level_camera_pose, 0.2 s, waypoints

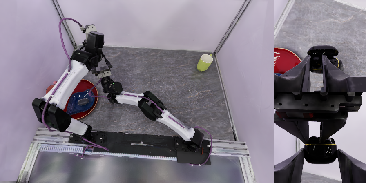R -210 642 586, -26 -67 70, 94 -1 34, 54. L -226 613 598, -29 46 84, 95 3 31, 18. Camera 919, 1 87 50, 100 -1 0
R448661397474433570594499534054 L444653399471546584595503531018

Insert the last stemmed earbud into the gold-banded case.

R448660396474433569594499534013 L444651400471543585595500532000
